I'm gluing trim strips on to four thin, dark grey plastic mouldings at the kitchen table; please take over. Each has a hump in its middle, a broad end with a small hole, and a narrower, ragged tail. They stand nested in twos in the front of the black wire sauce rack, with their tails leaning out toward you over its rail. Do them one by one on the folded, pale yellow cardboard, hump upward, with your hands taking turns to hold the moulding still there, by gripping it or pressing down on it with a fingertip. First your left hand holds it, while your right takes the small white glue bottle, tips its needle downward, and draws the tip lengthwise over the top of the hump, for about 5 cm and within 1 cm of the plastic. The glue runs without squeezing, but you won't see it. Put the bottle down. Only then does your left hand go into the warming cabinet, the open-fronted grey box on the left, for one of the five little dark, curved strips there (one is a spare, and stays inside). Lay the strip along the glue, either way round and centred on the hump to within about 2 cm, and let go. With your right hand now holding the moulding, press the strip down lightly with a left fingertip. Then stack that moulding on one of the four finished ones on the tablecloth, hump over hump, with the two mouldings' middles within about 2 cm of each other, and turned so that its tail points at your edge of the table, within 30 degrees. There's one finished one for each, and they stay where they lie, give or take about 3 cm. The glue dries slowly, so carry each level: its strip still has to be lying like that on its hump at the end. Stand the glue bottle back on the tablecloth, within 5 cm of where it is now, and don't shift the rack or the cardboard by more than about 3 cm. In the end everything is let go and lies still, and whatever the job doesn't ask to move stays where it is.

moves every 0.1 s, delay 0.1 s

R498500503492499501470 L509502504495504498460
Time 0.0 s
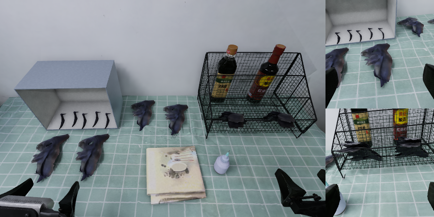C546 R586597293496526597600506502100 L443601286503537593600504495100

R496500506484498502470 L518504509490508496460
R492497513476497503482 L529504514488512494460
R489495518472496504500 L536501517490513493460
R484494525470496504500 L542502519491514492460
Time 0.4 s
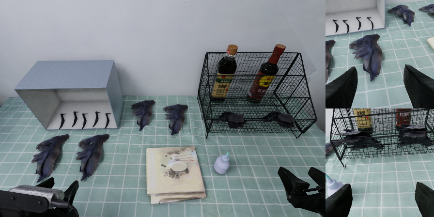C546 R585598295494544589600507503071 L448604288513548587599500485045

R481495530468497504500 L546504519492514493464
R478495537468500502500 L551507518494513495480
R478494541469502499500 L553508516496513497500
R476493546472506496500 L554510513499511501500
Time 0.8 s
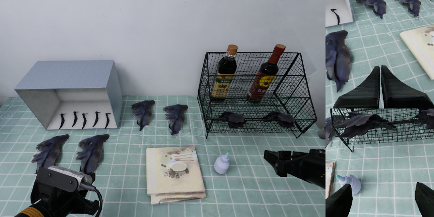C546 R578596305488573567599512503071 L464608293531557576594492468000

R474493549474508493500 L553511512502510504500
R474492551479513491500 L541510510504506506500
R475493551483516489500 L533507507504505505500
R480493542489516489500 L520503504504503503500
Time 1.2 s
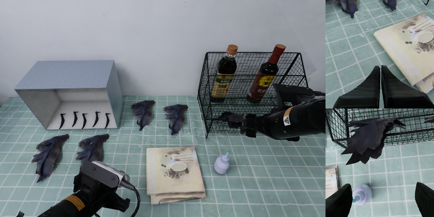C546 R568594321500590544600504492071 L480613296537560571590496456000

R485494534493515490500 L509500503
R494497519497510493500 L503499502
R500498509499505496500 L502498502
R503499502499502497500 L501499502
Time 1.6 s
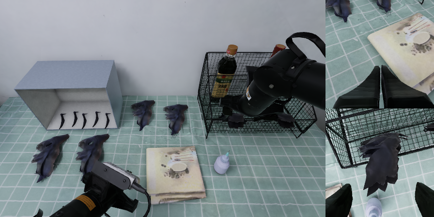C546 R562592331513592536597495478071 L483614296537559572589500454000

R502498501 L501499501
R502498502 L501499501
R502499502 L501499501
R502499502
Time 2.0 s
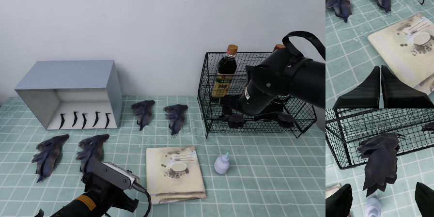C546 R562592332515592535597493478071 L483614297537559572589500455000

hold
hold
hold
hold
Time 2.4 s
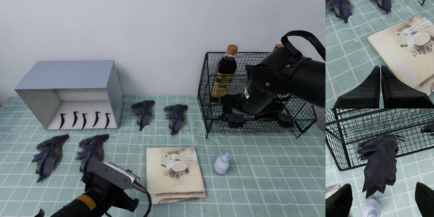C546 R562592332516592535597492478071 L483614297537559572589500455000

hold
R501510506494501502500
R502519512488502503500
R503527513487502503500
R503530510489501503500
R502525506494500502500
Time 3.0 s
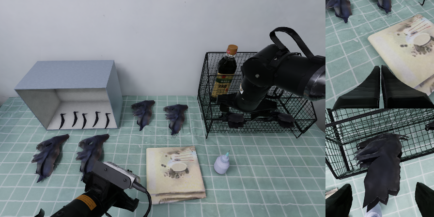C546 R563598336515595526597491476071 L483614297537559572589499455000

R501519505497500502500
R500511504
R499507502
R499504499
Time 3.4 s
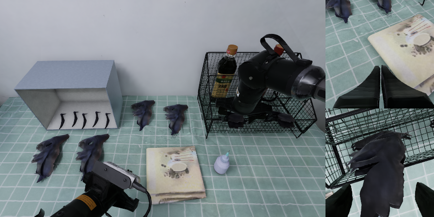C546 R564603337515596522596490475071 L483614297537559572589499455000

R499504498
R499504498
R499504498
R499503499
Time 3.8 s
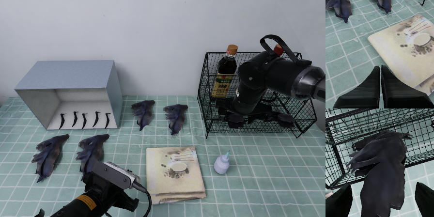C546 R564604337515596522597491475071 L483614297537559572589499455000

hold
hold
hold
hold
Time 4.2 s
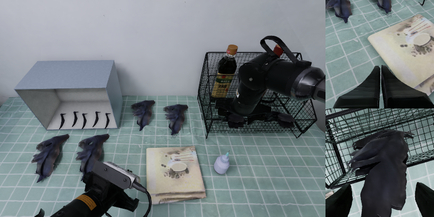C546 R563604337514597521597491476071 L483614297537559572589499455000

hold
R500500500500500500495
R500500500500500500495
R500500500500500500490
R500500500500500500490
R500500500500500500490
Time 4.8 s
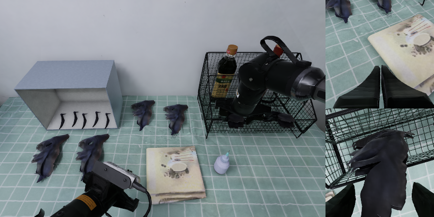C546 R563604337514597521597491476062 L483614297537559572589499455000

R500500500500500500490
R500500500500500500490
R500500500500500500490
R500500500500500500490
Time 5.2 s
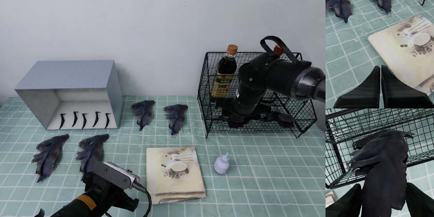C546 R563604337514597521597491476048 L483614297537559572589499455000

R500500500500500500490
R500500500500500500495
R500500500500500500495
R500489497502500500495
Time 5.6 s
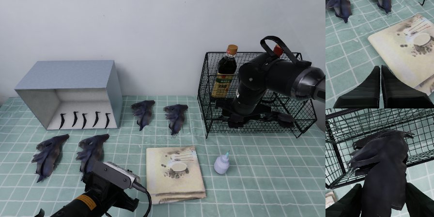C546 R563604337514597521597492476047 L483614297537559572589499455000

R500479494503500500505
R500469487511500500500
R500464481518500499500
R500465475530501499500
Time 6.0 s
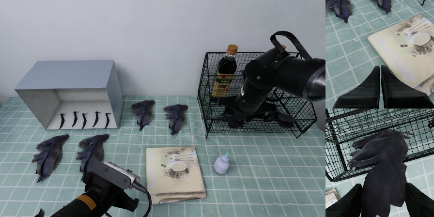C546 R564599335513595527597494476047 L483614297537559572589499455000

R499467475539501499500
R490470475539499508500
R481470475536495517500
R464474478524488529500
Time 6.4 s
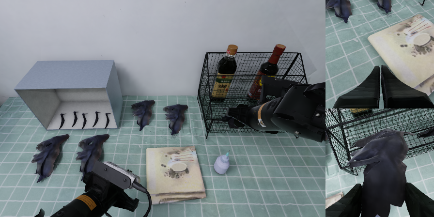C546 R563590324510579560597506476047 L483614297537559572589499455000

R454477480513483536500
R446485480508479538500
R444492478507479538500
R448507477507483533500
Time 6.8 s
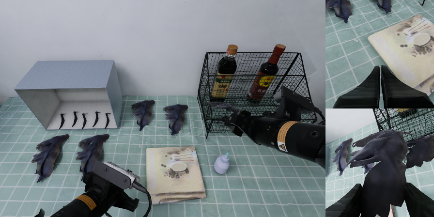C546 R549585316470566569589545495047 L483614297537559572589499455000

R453515478508488529500
R460516481507491521500
R472516486507496510500
R485511494505500503500
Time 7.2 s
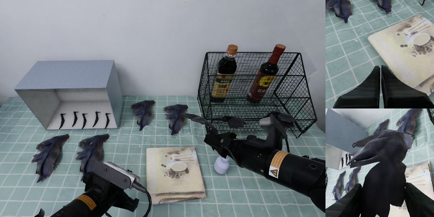C546 R535592308443550565572569510047 L483614297537559572589499455000

R485524491505502499500
R480538486507502490500
R476546482510501482500
R479545484515503471500
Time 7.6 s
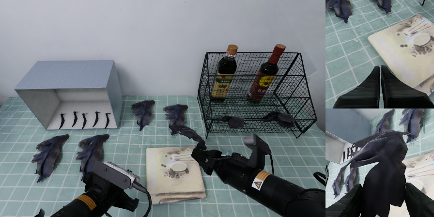C546 R528601303443549566573567514047 L483614297537559572589499455000

R481542485518505464500
R483538487519505463500
R482535489518505465500
R484530491513503474500
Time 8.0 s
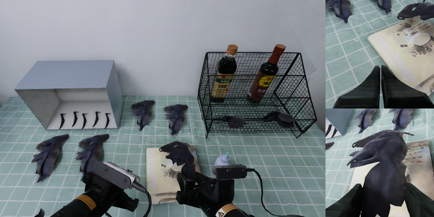C546 R522617297465554577593531521047 L483614297537559572589499455000

R486526492508502481500
R490515496504500491500
R493505498503500496500
R495499500
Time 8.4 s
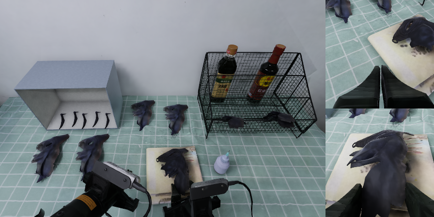C546 R519626295478553582597508521047 L483614297537559572589499455000

R495497500
R495497500
R495498500
R496498500
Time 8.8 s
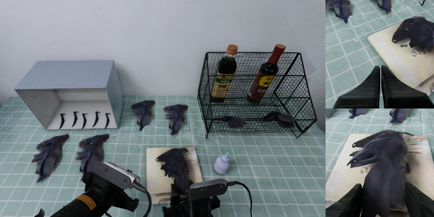C546 R519626295478552583597508521047 L483614297537559572589499455000

R498499499
hold
hold
hold
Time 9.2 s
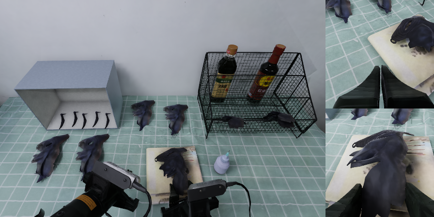C546 R518625295478551583597508521047 L483614297537559572589499455000

hold
R500507500501500500500
R501513500503501500500
R500515500503501501500
R498512500
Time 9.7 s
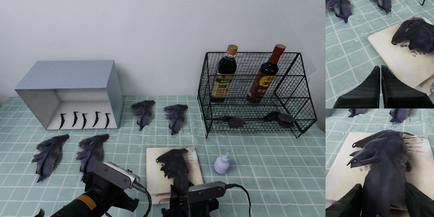C546 R519628295479550584598506520047 L483614297537559572589499455000

R497506500
R497502500
R497501499
R497500499
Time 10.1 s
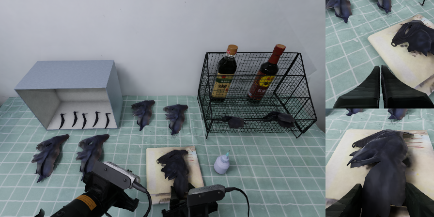C546 R519631295480549585598506520047 L483614297537559572589499455000

R498500499
R498500499
hold
hold
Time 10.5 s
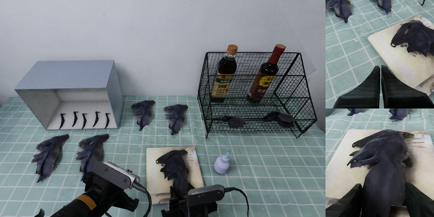C546 R518630295479549585598507520047 L483614297537559572589499455000

hold
hold
hold
R501501500500500500517
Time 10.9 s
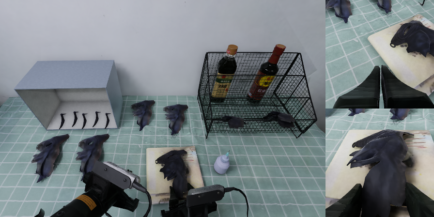C546 R518630295478549585598507521047 L483614297537559572589499455000

R501501500500500499517
R501500500500500499512
hold
hold
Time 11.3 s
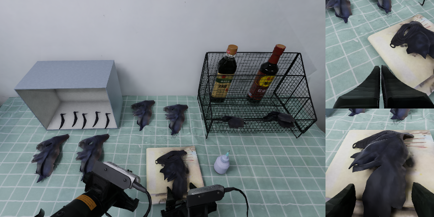C546 R518630295478549585598508521063 L483614297537559572589499455000

hold
hold
R503489494500499501500
R505477488500497503500
R514467488497489507500 L514500496500502499500
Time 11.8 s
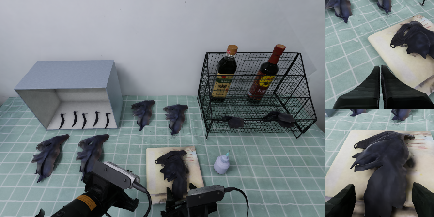C546 R518629294477548584597508522064 L483614297537559572589499455000

R523464491495482510500 L528500492500505498500
R529474497492477507500 L548503487501505497500
R531485501491475504500 L560507484502505496500
R530492503493477499500 L562512484504502496500
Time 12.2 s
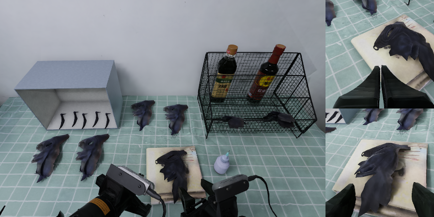C546 R526618292458550576591517539064 L494615294542558570586499449000

R530494502497478496500 L558515486505499497500
R529497503503481490500 L544514490505497497500
R530499504507482485500 L532512494504496498500
R530502507511483481500 L516506497502497498500
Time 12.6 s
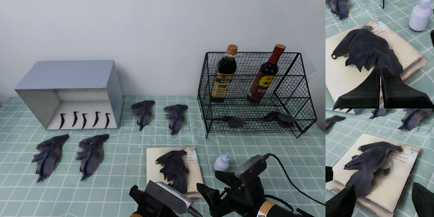C546 R537615295446554564581513557064 L513620290544554572586500448000

R530505509513483479500 L507502499
R528509510513484480500
R525511510511485482500
R522513511507486488500
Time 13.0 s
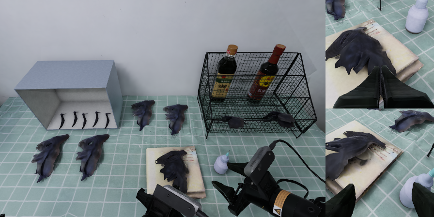C546 R547617299447557563570487570064 L515622290543552574586500450000

R519514512504486494500
R516514512499486503500
R514511515497487510500
R512510515496485518500
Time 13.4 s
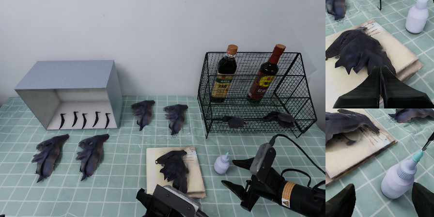C546 R554623304442559557558480579064 L515621290543552574587500450000

R512510514496483522500
R510507511498484521500
R508505507499484518500
R504501502500490511500
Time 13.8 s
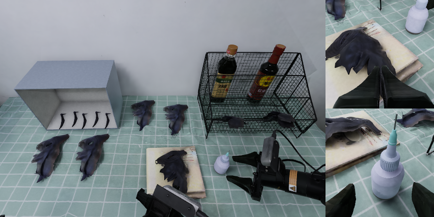C546 R558627309423547542546496589064 L515621290543552574587499450000

R502499501500495506500
hold
R501499501
R502499501
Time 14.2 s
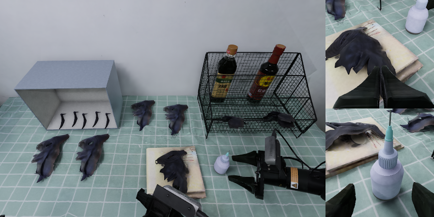C546 R558627309417542537540499592064 L515621290543552574587499450000

R502499502
R501499501
hold
hold
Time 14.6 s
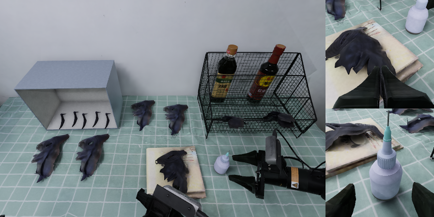C546 R559627309417541537540499591064 L515621290543552574587499450000

hold
R492504505 L505508503
R484508511 L510516507
R479510514 L511519508
R479510516 L511517507501502500500
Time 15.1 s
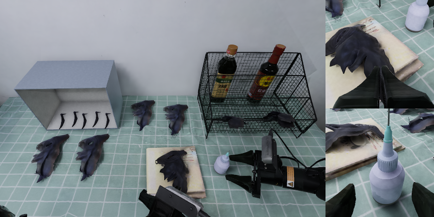C546 R556628310416541536540501592064 L517625290542552574587499450000

R487507512 L507513506
R494503507 L504510504
R499501504 L501509503
R500500502 L500509502
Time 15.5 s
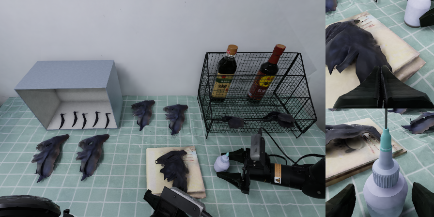C546 R551631313416541536540501592064 L519629292543552574586500449000

L500506502
L500504502
L499504501
L499504501
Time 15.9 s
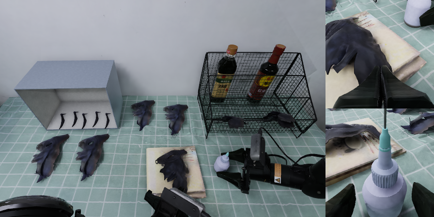C546 R552631313417541537540500591064 L520630292544551574586499449000

L499504501
L499504501
L499504501
L498504501
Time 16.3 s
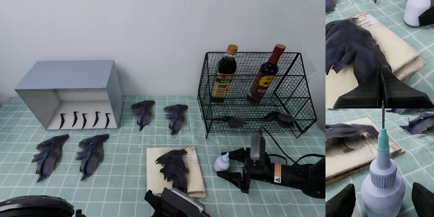C546 R552631313417541537541500591064 L520630292544551574586499449000

L498503501
L498503501
L498503501
L498503500
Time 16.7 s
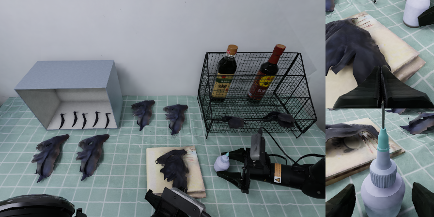C546 R552631313417541537541500591064 L520630292545550574586499449000

L498503500
L498503500
R500500500500501500495 L498502500
R500500500500501499495 L498502500
R500500500500500499490 L498503500
R500501499499500500490 L498502500
R500501499499500500490 L498502500
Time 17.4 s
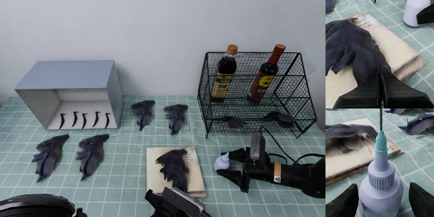C546 R552630314417541538541499591055 L520630292545550574586499449000

R500501499499500500490 L498503500
R500501499499500500490 L498502499
R500501499499500500490 L498502499
R500501499499500500490 L498502499
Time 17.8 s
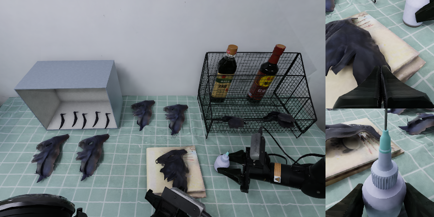C546 R552630314417541538541499591043 L520630292545550574586499448000

R500501499500500500495 L498502499
R500501499500500500495 L498502499
R499488500500502498495 L498502499
R497475500499505496505 L498502500
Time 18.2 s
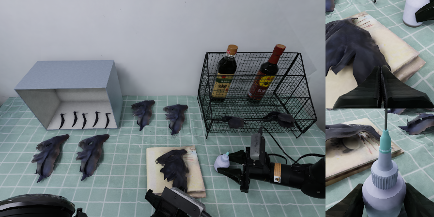C546 R552630314418542538541498591043 L520630292545550574586499448000

R491469500499512491500 L499502500
R487470500500518488500 L499502500
R484474500498523490500
R484476500496526493500
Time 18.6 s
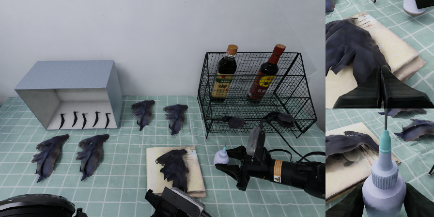C546 R548621313428551547551492586043 L520630292545550574586499448000

R484476502491528501500
R484476502487530507500
R481478501478532514500
R477477502471534519500
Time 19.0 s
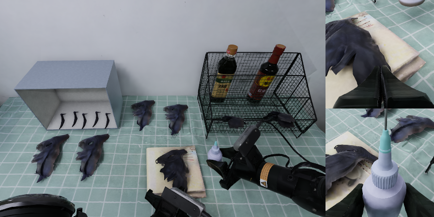C546 R542615311445559560573498569043 L520630292545550574586499448000

R471480502461535522500
R467485500454534524500
R467489498451533526500
R468493496450532527500
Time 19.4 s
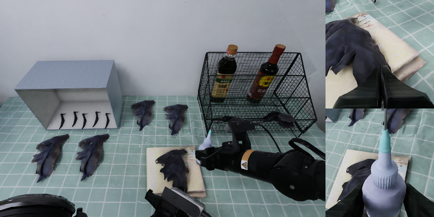C546 R533610311454573551589537528043 L520630292545550574586499448000

R470494496451531529500
R473492498452532530500
R475490499452531531500
R475488500452530532500
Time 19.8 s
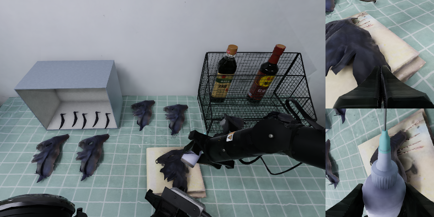C546 R524609309445580524574560468043 L520630292545551574586499448000

R476487501452528533500
R476487501452527534500
R476486501451525535500
R476484502451523536500
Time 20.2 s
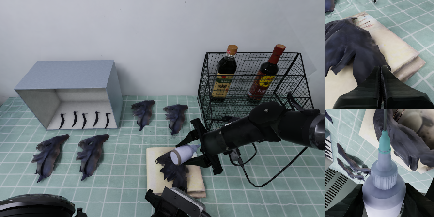C546 R517607308426567504536545418043 L520630292545551574586499448000

R477484502454521535500
R479485502457519533500
R477494494464512526500
R474501489470506520500
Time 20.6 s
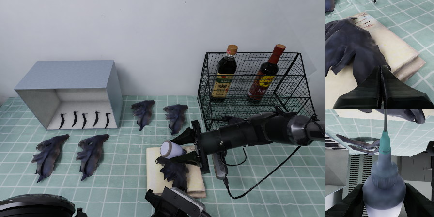C546 R510604308408538497505503400043 L520630292545551574586499448000

R475507485480499512500
R476508483487495507500
R485504488493496504500
R491498496497498503500
